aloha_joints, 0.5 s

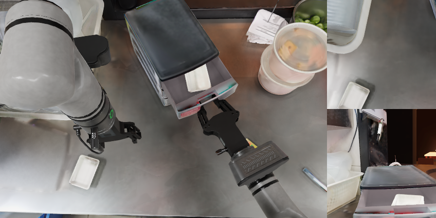R joints -22 113 -128 -114 -166 -7 175, 384 -71 127, 87 46 -17, 47 -88 0, 33. L joints -78 -77 107 96 85 117 -269, 277 124 193, 0 0 -100, 18 -98 0, 61. Camera 147 -3 713, 36 6 -93, 3 -100 -5
[-1.368, -1.340, 1.865, 1.668, 1.483, 2.047, -4.695, 0.99, -0.386, 1.967, -2.240, -1.990, -2.901, -0.114, 3.053, 0.52]

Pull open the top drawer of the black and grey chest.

[-1.368, -1.340, 1.865, 1.668, 1.483, 2.047, -4.695, 1.00, -0.580, 1.747, -2.333, -2.070, -2.886, 0.094, 3.063, 0.64]
